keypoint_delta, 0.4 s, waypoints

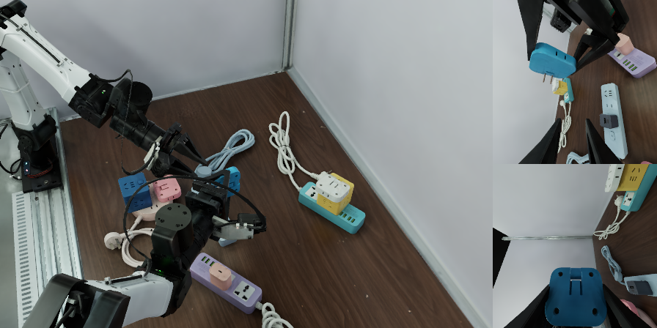R -40 695 593, 43 3 90, -2 100 -2, 65. L -101 722 669, 83 43 -34, -54 78 -32, 35. Camera 896, 0 73 69, 100 0 0

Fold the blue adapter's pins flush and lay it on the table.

R500499500499541499501459501 L497512501537448506502418484
